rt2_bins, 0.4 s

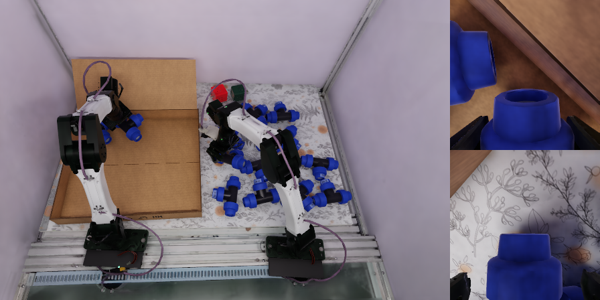R 341 -32 49, -9 8 -99, 83 -55 -12, 80. L 460 392 55, 32 14 -94, 75 -64 17, 56. Camera -182 3 989, 50 -5 -87, 3 -100 7

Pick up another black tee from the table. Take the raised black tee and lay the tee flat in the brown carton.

0 127 128 119 128 128 128 38 127 127 120 128 128 128 144
